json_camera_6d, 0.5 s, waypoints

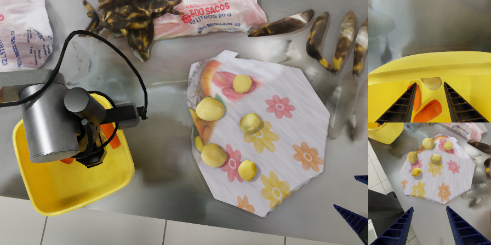R 280 120 655, -51 -23 82, 64 -75 18, 61. L -183 39 814, 8 17 98, 30 93 -19, 51. Camera 838, 0 -24 -97
{"right": {"position": [0.280, 0.120, 0.655], "rotation": [-0.574, -0.621, -0.534, 0.637, -0.748, 0.185], "gripper": 0.061}, "left": {"position": [-0.183, 0.039, 0.814], "rotation": [0.950, -0.311, -0.019, 0.302, 0.935, -0.186], "gripper": 0.051}}

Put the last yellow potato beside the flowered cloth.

{"right": {"position": [0.280, 0.120, 0.654], "rotation": [-0.575, -0.620, -0.534, 0.637, -0.749, 0.183], "gripper": 0.062}, "left": {"position": [-0.182, 0.041, 0.823], "rotation": [0.949, -0.315, -0.016, 0.306, 0.933, -0.188], "gripper": 0.025}}
